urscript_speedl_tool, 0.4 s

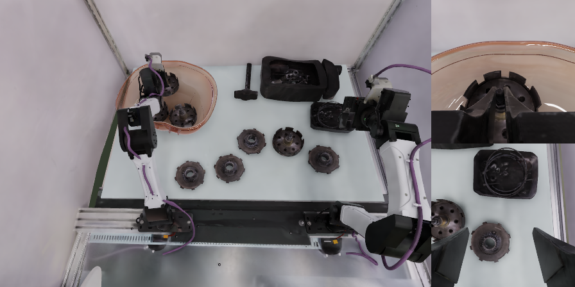R 428 721 458, 8 64 76, 99 0 -11, 85. L -288 819 789, 2 21 98, 100 2 -2, 9. Camera 950, -5 88 46, 100 6 0

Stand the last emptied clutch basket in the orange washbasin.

speedl(in_tool([0.000, 0.000, 0.000, 0.00, 0.00, 0.00]), a=5) # right
rq_move(0) # right
speedl(in_tool([-0.025, 0.000, -0.006, 0.00, -0.01, 0.00]), a=5) # left
rq_move(255) # left
